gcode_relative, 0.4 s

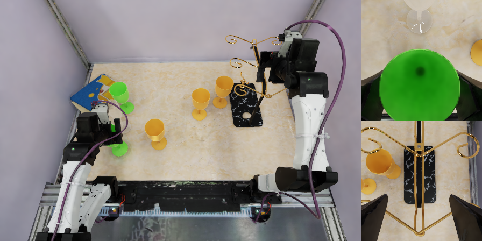R 364 -322 356, 83 0 -55, 0 -100 0, 86. L 214 303 164, 73 0 -68, 1 -100 0, 82. Camera -162 -15 954, 48 3 -87, 1 -100 -3

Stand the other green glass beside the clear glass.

T1 G91 G1 X0.0 Y0.0 Z0.0 A0.0 B0.0 C0.0 S86.8
T2 G91 G1 X0.4 Y0.8 Z-10.5 A0.0 B0.1 C0.3 S70.7
